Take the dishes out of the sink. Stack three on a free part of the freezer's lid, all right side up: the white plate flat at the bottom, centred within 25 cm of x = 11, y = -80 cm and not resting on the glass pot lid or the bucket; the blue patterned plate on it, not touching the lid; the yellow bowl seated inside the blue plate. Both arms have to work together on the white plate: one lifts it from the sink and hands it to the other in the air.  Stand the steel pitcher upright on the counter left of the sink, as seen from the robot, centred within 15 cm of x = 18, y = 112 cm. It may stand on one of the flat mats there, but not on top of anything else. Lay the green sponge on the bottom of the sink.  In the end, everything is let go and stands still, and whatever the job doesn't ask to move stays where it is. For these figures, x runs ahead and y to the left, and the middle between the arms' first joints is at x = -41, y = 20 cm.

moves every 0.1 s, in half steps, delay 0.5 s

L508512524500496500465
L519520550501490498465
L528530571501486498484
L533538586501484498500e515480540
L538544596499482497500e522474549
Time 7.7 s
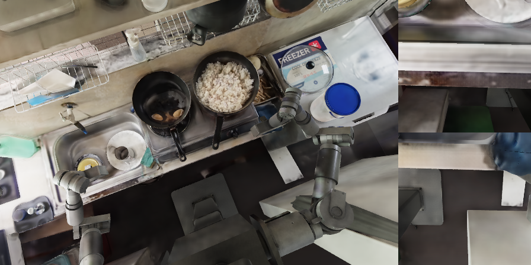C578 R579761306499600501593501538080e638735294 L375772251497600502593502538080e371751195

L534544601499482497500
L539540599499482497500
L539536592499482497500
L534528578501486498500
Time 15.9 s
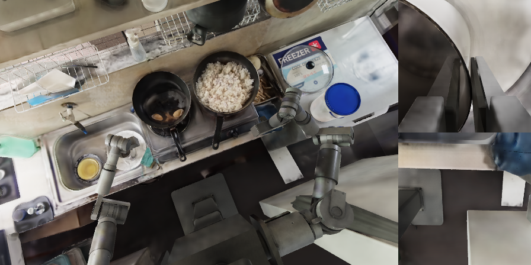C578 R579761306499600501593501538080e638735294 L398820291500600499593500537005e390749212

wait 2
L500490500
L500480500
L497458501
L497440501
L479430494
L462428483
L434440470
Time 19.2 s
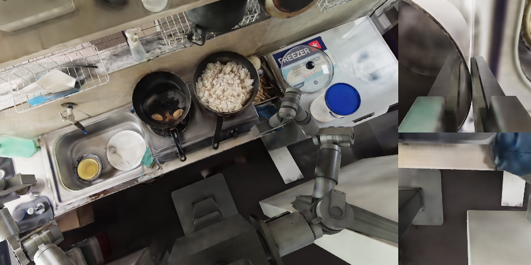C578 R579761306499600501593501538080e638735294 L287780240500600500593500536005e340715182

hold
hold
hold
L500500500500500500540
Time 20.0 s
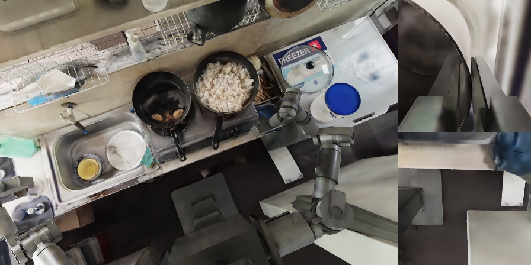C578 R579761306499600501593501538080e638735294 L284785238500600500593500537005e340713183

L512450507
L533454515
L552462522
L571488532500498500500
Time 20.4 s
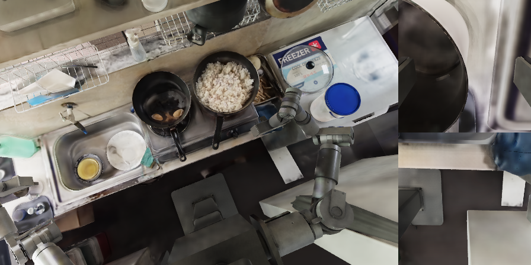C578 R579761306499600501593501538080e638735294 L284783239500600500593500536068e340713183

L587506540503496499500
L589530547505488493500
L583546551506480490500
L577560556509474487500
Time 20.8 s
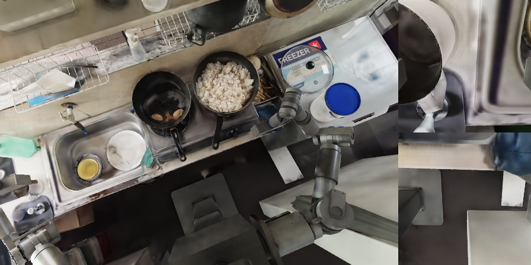C578 R579761306499600501593501538080e638735294 L291773242500600500593500537070e340714182

L572570558510468485500
L570572557509468482500
L568568556511470483500
L556556545509474488500
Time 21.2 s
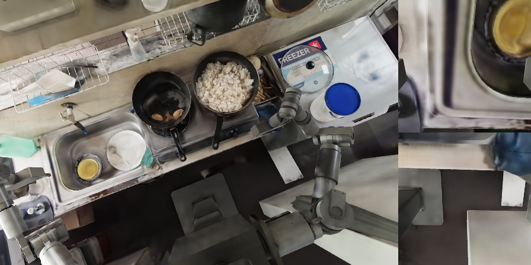C578 R579761306499600501593501538080e638735294 L308777251504600503588495547070e344723183

L546548535506480490500
L525526518503490493500
L509508504
hold
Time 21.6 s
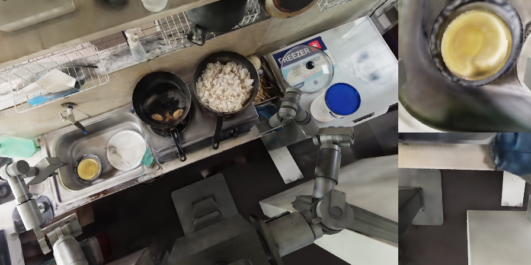C578 R579761306499600501593501538080e638735294 L322791263513598514572481567070e351733187

hold
hold
L528510500496502499500
L556518500495506496500
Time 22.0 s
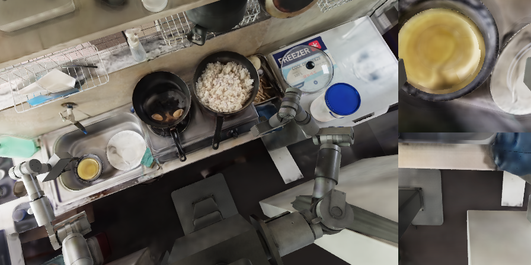C578 R579761306499600501593501538080e638735294 L328797268517597517565476572070e356739188

L584530500494512493500
L601536500492514493500
L609538501493514491500
L611538500493514491500
L609538501491514490500
L605538500491514490500
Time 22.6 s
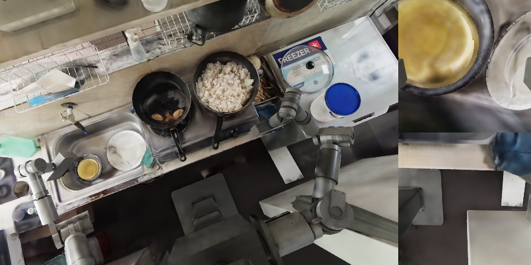C578 R579761306499600501593501538080e638735294 L337800268519597514567477570070e359742189

L599538500492512493500
L595540498494512493500
L569548492496510494500
L545554489497506497500
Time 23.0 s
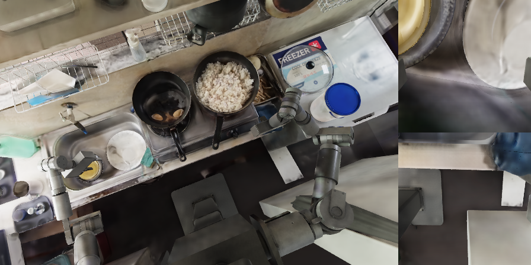C578 R579761306499600501593501538080e638735294 L360808268527596506573476564070e366749190

L525558486
L513560484
L506552483
L506542485
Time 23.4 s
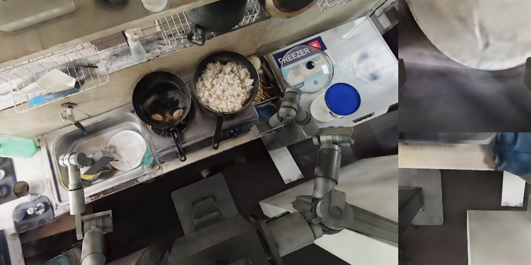C578 R579761306499600501593501538080e638735294 L378817267532595499577475559070e374755192

L504522491
L503506497
hold
hold
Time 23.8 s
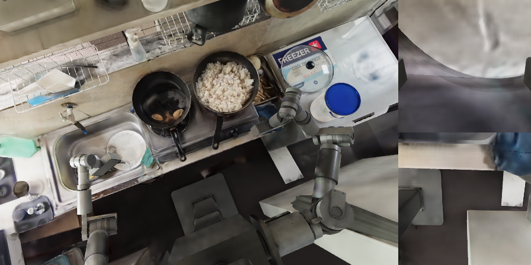C578 R579761306499600501593501538080e638735294 L381828265532595498577475559070e377758190

hold
hold
L500510500
L500518500
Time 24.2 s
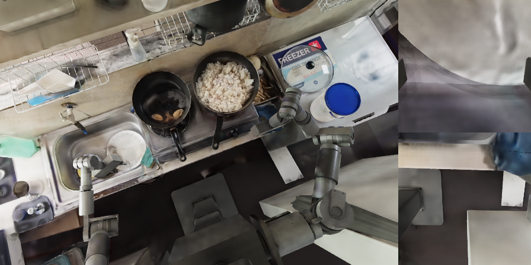C578 R579761306499600501593501538080e638735294 L382831264532595497577475559070e377760189

L503520503501498498500
L503520508500496500500
L502512518503490503500
L500504528507484503500
L494500528511478504500
L487500527510474506500
L487502523511474504500
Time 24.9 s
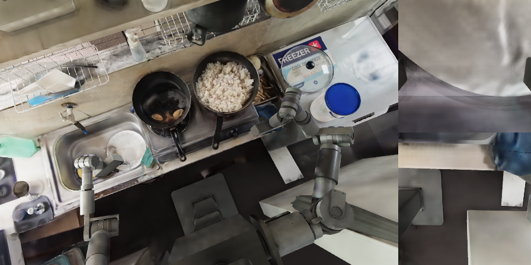C578 R579761306499600501593501538080e638735294 L382835265532595498576475560070e378760189

L487500523511476504500
L488502521509480504500
L486502520507482503500
L485500518506484502500
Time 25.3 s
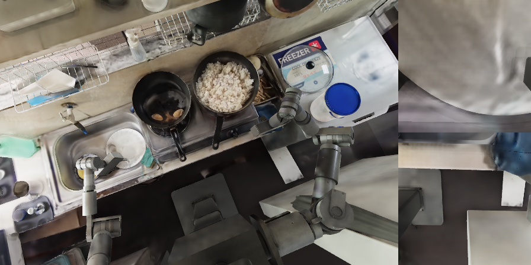C578 R579761306499600501593501538080e638735294 L380836271527596510567474570070e381763187

L486500518504484501500
L484500520504484501500
L483498521506484502500
L486500518506486502500
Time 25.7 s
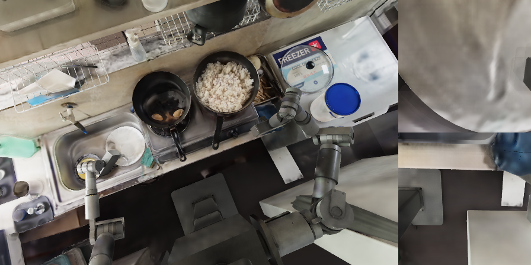C578 R579761306499600501593501538080e638735294 L377836276522595521555470578070e383766184

L491500513504488501500
L495496509503494499500
L499490504503498499500
L499478504504500500500
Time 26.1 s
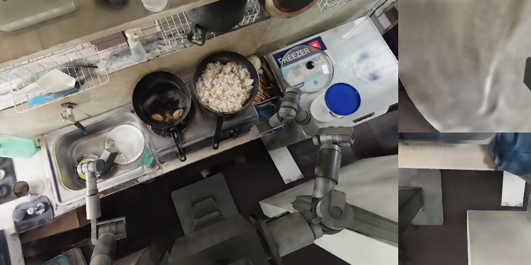C578 R579761306499600501593501538080e638735294 L373835281517595527546468583070e385766184

L501470503508500497500
L500460504513500494500
L502454505518500492500
L503450508523500490500
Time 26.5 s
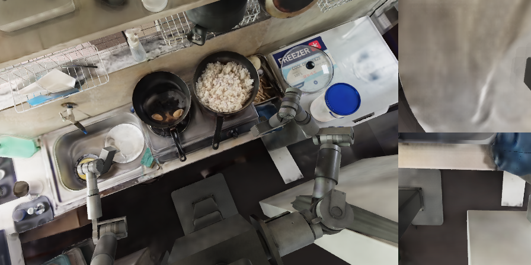C578 R579761306499600501593501538080e638735294 L371835282515594530541467585070e386767183

L506446513527500487500
L510446519529500486500
L500500500500500500500
L500500500500500500500
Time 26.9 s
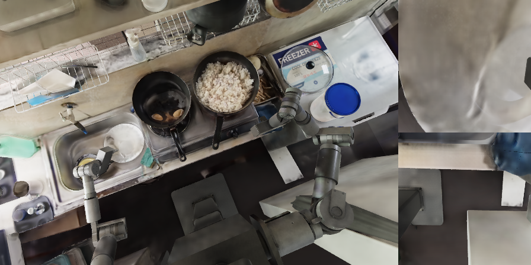C578 R579761306499600501593501538080e638735294 L371827283519591538539458582071e385768180

L509494505509502493500
L499504497
L499504497
hold
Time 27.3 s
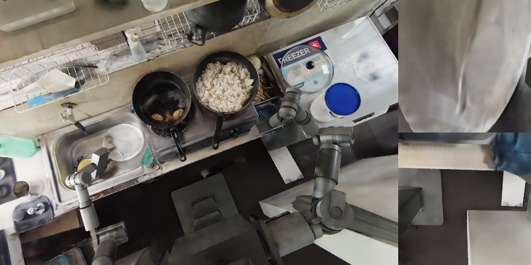C578 R579761306499600501593501538080e638735294 L371820284523585548537447576071e385770175

hold
L500494500504500500500
L500490500507498498500
L500486500508498497500
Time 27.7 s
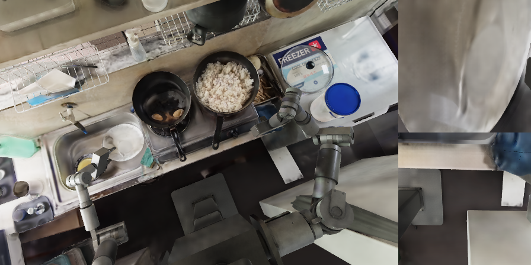C578 R579761306499600501593501538080e638735294 L372820285526582551536443574071e386771174

L500482500508500495500
L500484500510500495500
L499484502510498495500
L500486500508498495500
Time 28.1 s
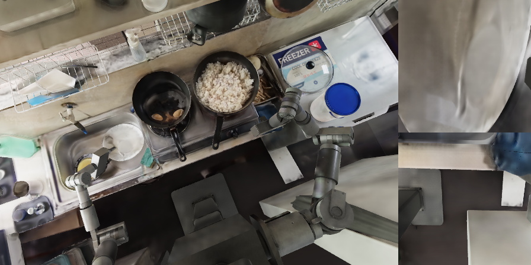C578 R579761306499600501593501538080e638735294 L372818285526581553535441572071e386771173

L500488500508500497500
L500494500
hold
hold
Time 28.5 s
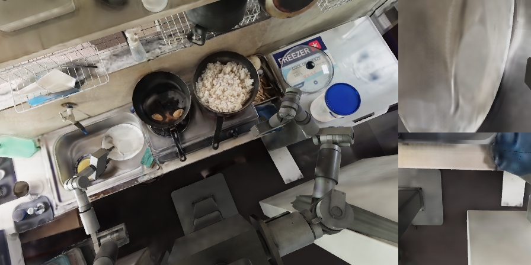C578 R579761306499600501593501538080e638735294 L373814286529575559532434568071e387772171

hold
L501494503503500499500
L502486505505500498500
L505480508506500496500
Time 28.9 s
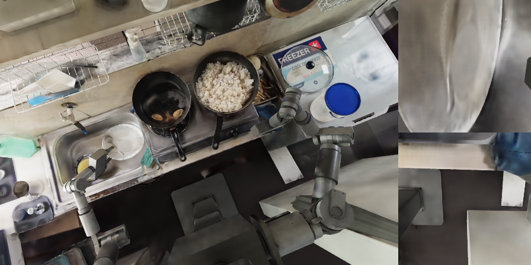C578 R579761306499600501593501538080e638735294 L373813286530573562531431565071e387773169

L506476511506500496500
L507478516
L506482517504500500500
L509488521
L512494520
L510496519
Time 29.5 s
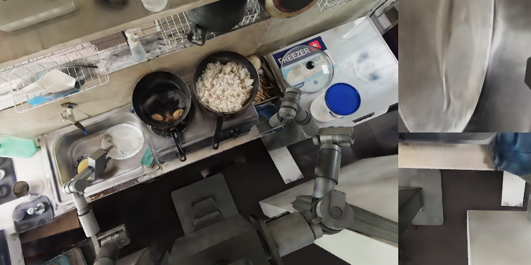C578 R579761306499600501593501538080e638735294 L374809287531569565530428563071e388773170

L509498516
L505500508
hold
hold
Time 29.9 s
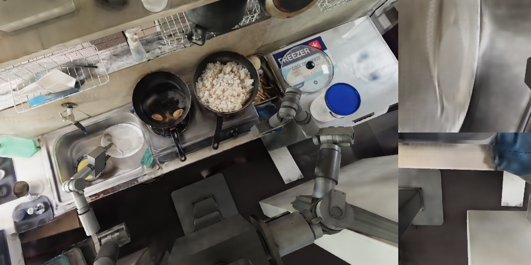C578 R579761306499600501593501538080e638735294 L375806291531568566530427561071e388772172

hold
L499502497503500499460
L497506492503500497460
L494510487501500498460
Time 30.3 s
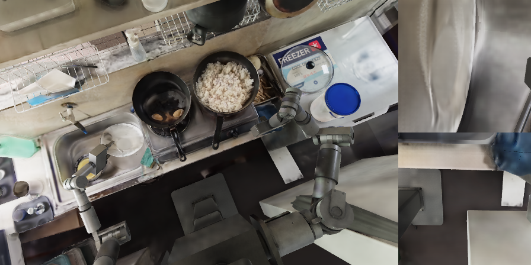C578 R579761306499600501593501538080e638735294 L376806293531568566530427561071e389772173

L494512489503500499464
L494512489503500499481
L494512487
L494508489503500499500
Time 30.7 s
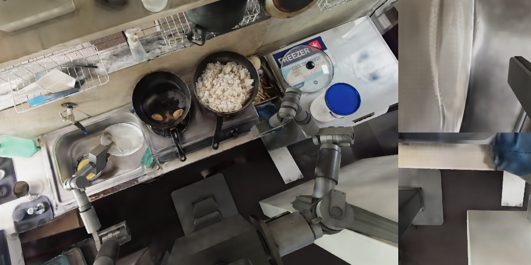C578 R579761306499600501593501538080e638735294 L376806293533566567529425560035e389772173

L495508490
L497506492
hold
hold
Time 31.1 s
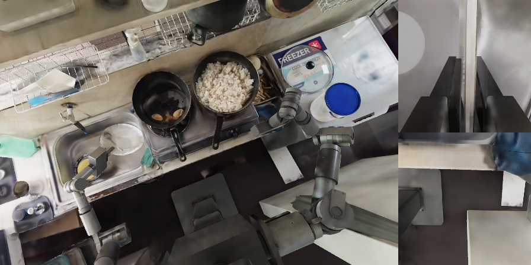C578 R579761306499600501593501538080e638735294 L375809291533565568528424559004e389773170

hold
R497498503e497500501
R484488507504498506500e490502503
R468476516508498512500e479504505
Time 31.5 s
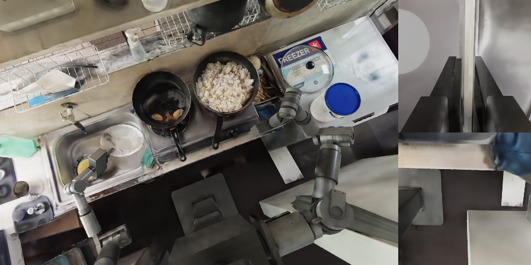C578 R579761306499600501593501538080e637735294 L375810289534564569528424558004e389774169

R455464521511496517500e469504509
R443452525513494522500e460504510
R435438530516496525500e448504512
R428426532518496531500e440504511
R423414532520496536500e432506510
R426404531519498540500e426504508
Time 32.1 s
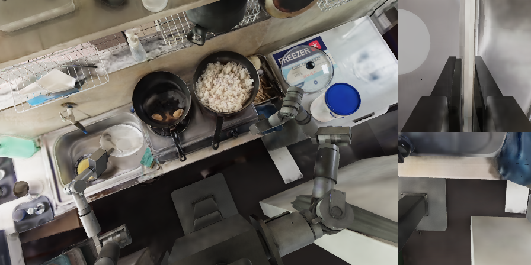C578 R573756309491599506592506539080e633735295 L375810289534565569528424558004e389774169

R431396529516500541500e421502506
R441390531515502544500e418500502
R450386530514502548500e415500499
R463392529510504547500e412498494
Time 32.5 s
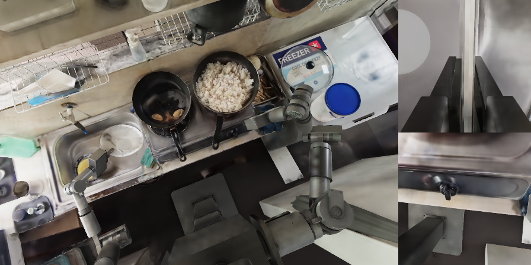C578 R559741317470593519588520543080e622736297 L375810289534565569528424558004e389774169

R476398529507506548500e411496491
R488408532503508548500e413496486
R502424535496510548500e417496483
R510442534493510547500e418494479
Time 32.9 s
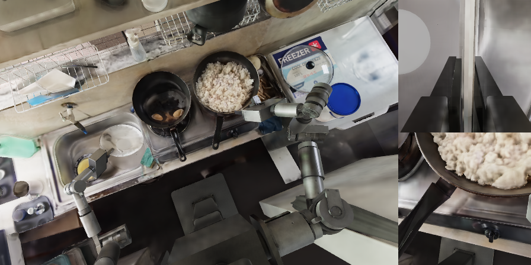C578 R547717324442576531579542545080e605736298 L375810289534565569528424558004e389774169

R517464534489510545500e421494476
R519484535484512541500e427494474
R519504533481510538500e431494473
R516520532479508537500e434494470
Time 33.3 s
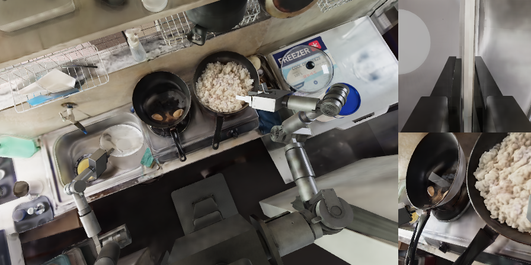C578 R545698332423551538563565542080e588735296 L375810289534565569528424558004e389774169

R511536526476508534500e439494470
R505548519476506529500e445494470
R499556515475504525500e453494473
R494558510476502523500e459496473
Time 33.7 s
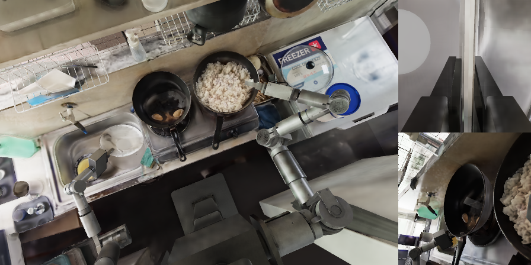C578 R550694340414530541544585529080e573734291 L375810289534565569528424558004e389774169

R492556505479502520500e464496476
R491554501482500514500e469496480
R488544498483500511500e478496485
R490530498488500508500e484498487
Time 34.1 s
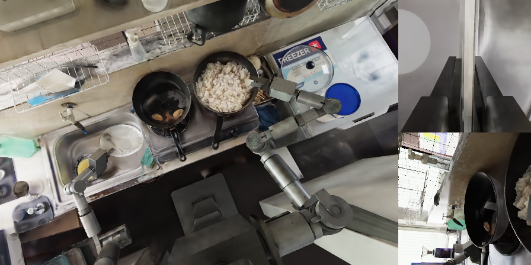C578 R552703346411518542525596511080e562732285 L375810289534565569528424558004e389774169

R493518497494500504500e490500492
R498508499e495500496
hold
hold
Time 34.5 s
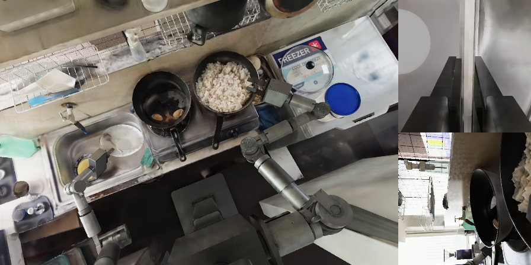C578 R551714346410514541514599497080e555732281 L375810289534565569528424558004e389774169

hold
hold
L495492496
L490482492
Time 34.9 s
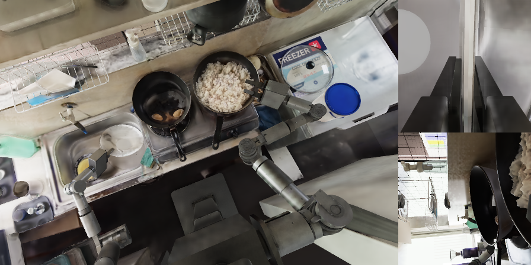C578 R550717346410513541512599494080e554731280 L375810289534565569528424558004e389774168

L482468486
L476460480499504502497
L465452474497510503497
L457444468497512503497
L459436461497514503497
L466432455497514503497
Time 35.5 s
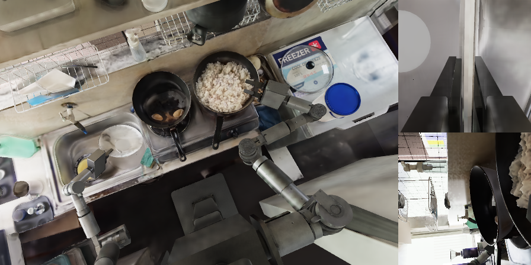C578 R550717346410513541512599494080e554731280 L373806287534565568528424558004e386772168

L484428453501510503497
L502426451504508500497
L521424452508508495497
L531422458514506491497
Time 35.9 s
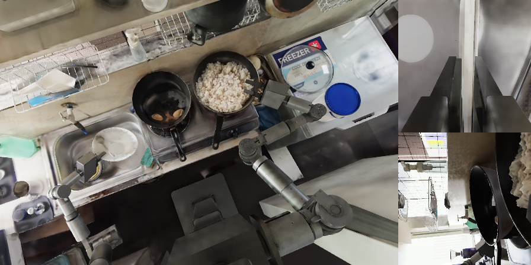C578 R550717346410513541512599494080e554731280 L367795280540567563534426558004e378768167

L541418471521506485497
L551414479524508482497
L557404496527508480497
L558398510527506480497
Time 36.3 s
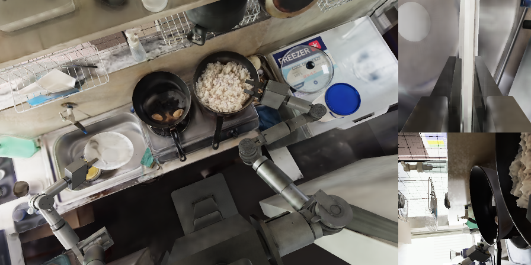C578 R550717346410513541512599494080e554731280 L367778270546564562537423552004e372765163

L560394523525502480497
L562392533523502479497
L573398543521502485497
L580408553518502488497
